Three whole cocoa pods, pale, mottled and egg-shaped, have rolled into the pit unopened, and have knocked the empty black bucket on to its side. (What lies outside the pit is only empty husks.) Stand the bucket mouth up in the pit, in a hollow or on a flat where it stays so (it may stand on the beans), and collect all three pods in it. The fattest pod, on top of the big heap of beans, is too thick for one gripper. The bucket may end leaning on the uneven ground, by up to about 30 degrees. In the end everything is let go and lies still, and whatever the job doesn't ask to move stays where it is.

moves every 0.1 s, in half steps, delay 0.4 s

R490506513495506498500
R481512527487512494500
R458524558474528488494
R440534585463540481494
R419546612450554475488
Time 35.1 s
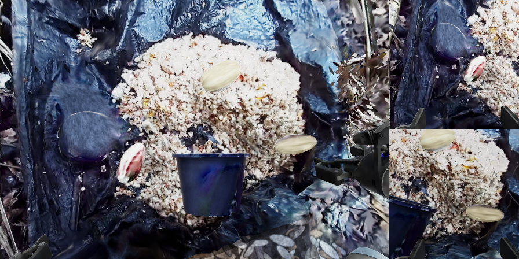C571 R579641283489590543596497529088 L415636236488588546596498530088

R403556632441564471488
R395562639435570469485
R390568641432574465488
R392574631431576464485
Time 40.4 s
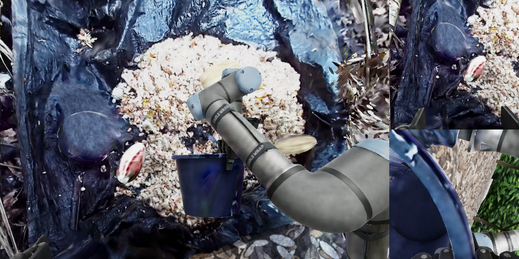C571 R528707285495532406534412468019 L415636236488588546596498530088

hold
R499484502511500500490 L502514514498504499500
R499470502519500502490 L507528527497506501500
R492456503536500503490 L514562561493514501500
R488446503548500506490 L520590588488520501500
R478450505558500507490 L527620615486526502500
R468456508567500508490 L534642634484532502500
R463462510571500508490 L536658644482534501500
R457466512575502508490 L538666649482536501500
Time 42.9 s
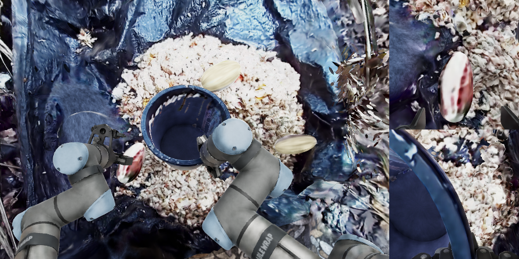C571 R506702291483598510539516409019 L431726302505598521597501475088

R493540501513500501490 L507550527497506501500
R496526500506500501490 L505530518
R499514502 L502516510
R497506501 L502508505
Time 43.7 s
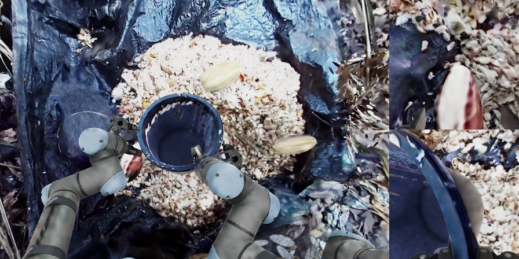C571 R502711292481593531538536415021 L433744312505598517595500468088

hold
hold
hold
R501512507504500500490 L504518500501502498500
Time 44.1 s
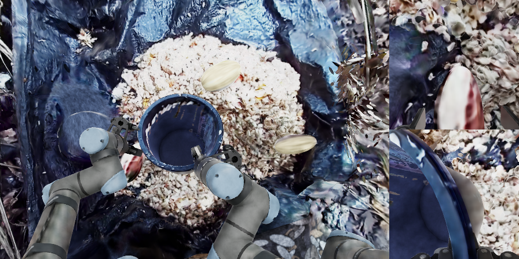C571 R502712292481593531538537415021 L433745312505598517595501468088

R506526511508500497490 L508536501
R507542514511500496490 L513566506503504497500
R509554515511500496490 L517592506506504496500
R506554511508500497490 L518600508504504495500
R503550508 L517600510
R500540504 L515590511
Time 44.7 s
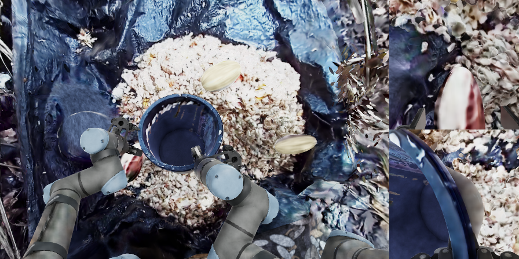C571 R502714293481592533538538416021 L433747313506598518594500467088

R499530502 L513580510
R500500500 L500500500500500500500
R500500500 L500500500
R501500498 L497498501
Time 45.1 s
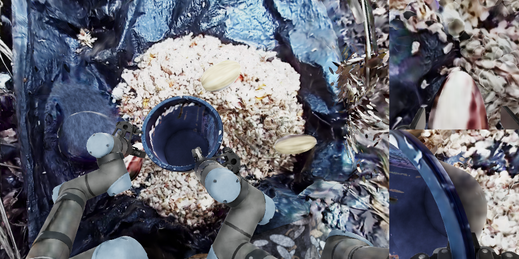C571 R503720294482592536539540417023 L434758315507598520594500466088

L491494500
L490484498
L491484496
L491484496
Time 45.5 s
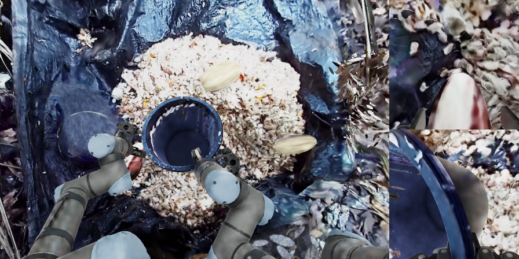C571 R502721294482591536539540417023 L434759315507598520594500466088

L495486498
R502498501499500502480 L496490498
R502500501499500502480 L496492498
R502500501499500502480 L496494498
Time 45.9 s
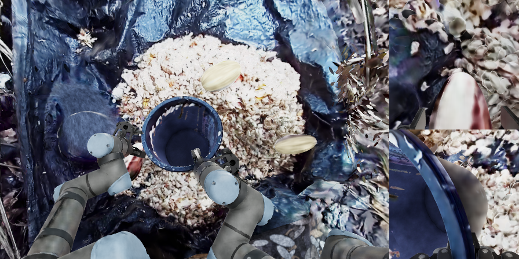C571 R502721294482591536539541417021 L434758315507598520594500466088

L498496499
hold
hold
hold
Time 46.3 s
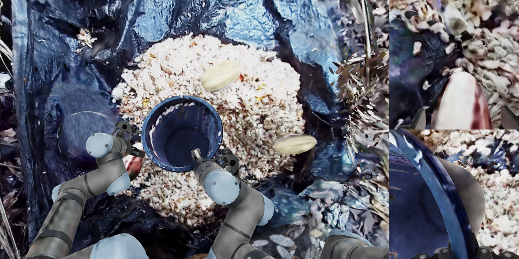C571 R502721294482591536539540417021 L433757315507598520594500466088

hold
hold
R505504498501500503490
R510508498502500505490
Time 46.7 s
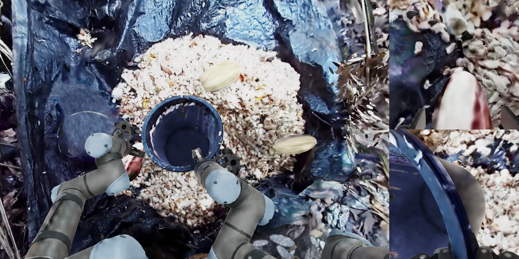C571 R503721294481591536538541417021 L433756315507598520594500466088

R515512496505500509490 L499506502492500499500
R520516496505500509490 L498510504483500494500
R522518495506500511490 L498516504475500493500
R522518495506500511490 L500522504467500491500
R517514497503500508490 L502534505473500492500
R512510497 L505546504478500495500
R507506499 L505552502488500497500
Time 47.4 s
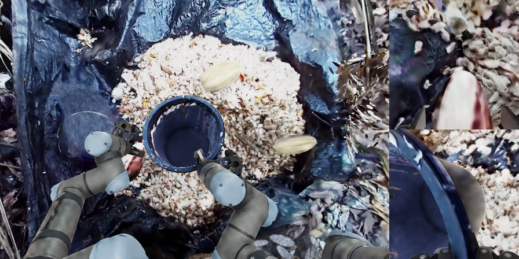C571 R504722293478590538537543418021 L433757315508598516594497466088

R503504499 L505556502492500499500
R503504499 L505552502
L505546502
L504534502
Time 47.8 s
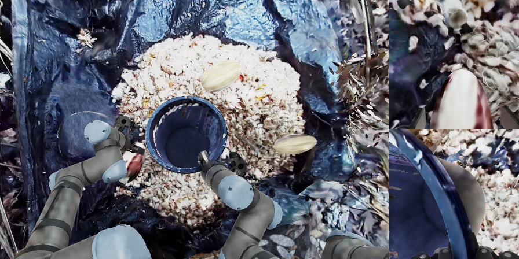C571 R506723293475589539535546418021 L433761315511599505594491467088

L504522502
L502514501
L502508501
L502504501
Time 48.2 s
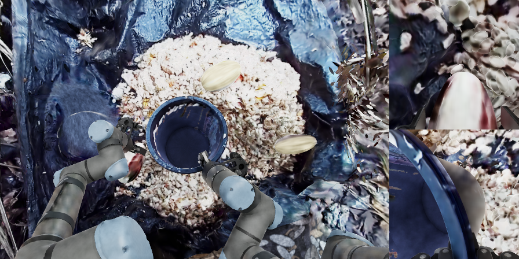C571 R506723293475589539535546419021 L434767316512599503594490467088

hold
hold
hold
L500502500
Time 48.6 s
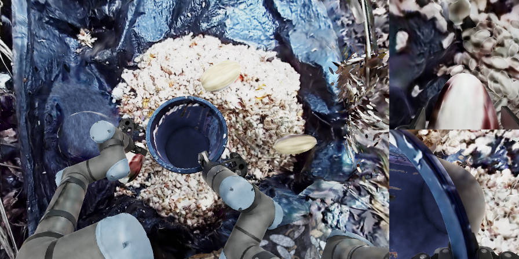C571 R506723293475589539535546418021 L434769316512599503594490467088

L502504501
L502508501
L502510501
L504510502
L504512502
L504512502
L504512502
